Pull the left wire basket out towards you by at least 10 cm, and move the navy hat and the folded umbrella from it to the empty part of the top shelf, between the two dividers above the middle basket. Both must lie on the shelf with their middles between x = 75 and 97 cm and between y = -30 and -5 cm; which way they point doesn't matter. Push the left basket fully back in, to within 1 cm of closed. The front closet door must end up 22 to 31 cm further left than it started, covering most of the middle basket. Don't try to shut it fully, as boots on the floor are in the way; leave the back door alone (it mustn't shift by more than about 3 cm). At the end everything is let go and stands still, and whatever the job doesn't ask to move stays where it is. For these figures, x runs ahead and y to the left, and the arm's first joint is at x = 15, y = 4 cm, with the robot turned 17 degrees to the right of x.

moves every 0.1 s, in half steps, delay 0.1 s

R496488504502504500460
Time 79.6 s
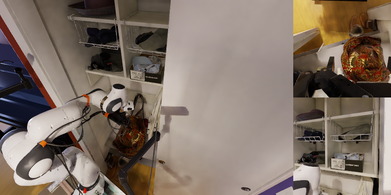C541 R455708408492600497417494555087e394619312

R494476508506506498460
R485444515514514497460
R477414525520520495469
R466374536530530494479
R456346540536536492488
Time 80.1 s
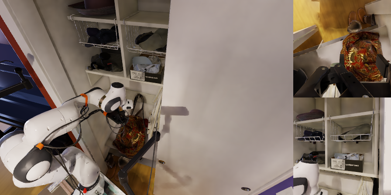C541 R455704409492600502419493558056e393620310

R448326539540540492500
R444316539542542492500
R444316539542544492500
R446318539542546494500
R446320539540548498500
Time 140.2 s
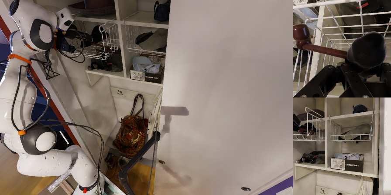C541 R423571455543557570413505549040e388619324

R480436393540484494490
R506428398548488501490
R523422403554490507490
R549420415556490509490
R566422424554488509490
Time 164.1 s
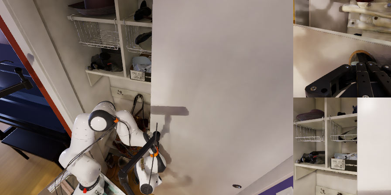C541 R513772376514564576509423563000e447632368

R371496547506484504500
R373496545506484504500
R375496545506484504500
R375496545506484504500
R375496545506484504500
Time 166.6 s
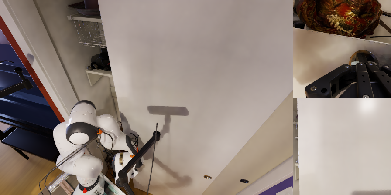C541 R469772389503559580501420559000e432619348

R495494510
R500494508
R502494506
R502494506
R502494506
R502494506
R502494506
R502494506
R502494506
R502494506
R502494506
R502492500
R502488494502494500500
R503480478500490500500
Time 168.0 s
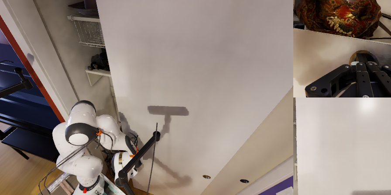C541 R468772390502559581501419559000e432619346

R504476464498486500500
R507474450496484502540
R511474441494486502540
R525476437494490500540
R535478438496494500540
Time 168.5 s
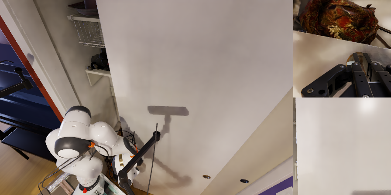C541 R465768386490560580493420559017e430617333

R539484442496496500540
R541492442494494500540
R537498446492496502540
R533502452492498504540
R528504457494500504531e510498529
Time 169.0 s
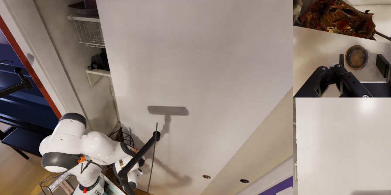C541 R468764381486559580487419558057e427617323

R524506461494504506522
R522510461492504506513
R520512463492504506500
R520512463492504506500
R520512463492504506500
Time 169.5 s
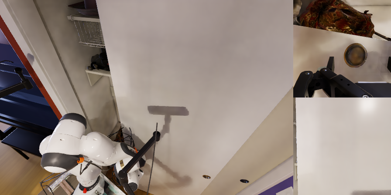C541 R469763380485558580486419557088e427617323

R516512467492502504500
R511510475492502504500
R505506486
R500502496
hold
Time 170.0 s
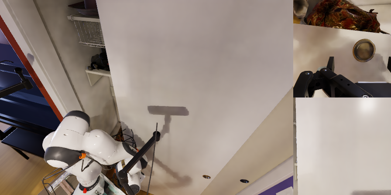C541 R471765375485562577489421560088e428617327

R498498506
R498498506
R498498506
R498498504
R498498502
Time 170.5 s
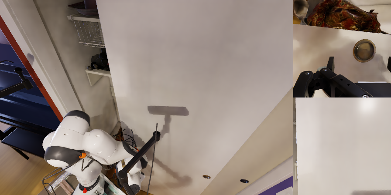C541 R471765375484562577489421561088e428617327

R500498502
hold
hold
hold
hold
hold
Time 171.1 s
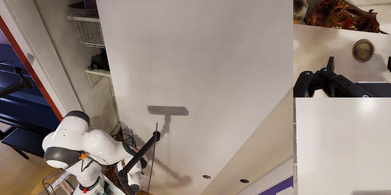C541 R471765376485561578489421560088e428617327

hold
hold
hold
hold
hold
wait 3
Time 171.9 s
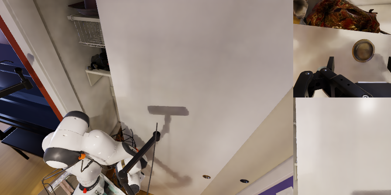C541 R471765376485561578489421560088e428617326

hold
hold
hold
hold
hold
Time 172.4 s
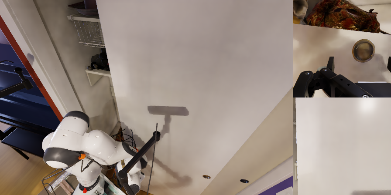C541 R471765376485561578489421560088e428617326

done
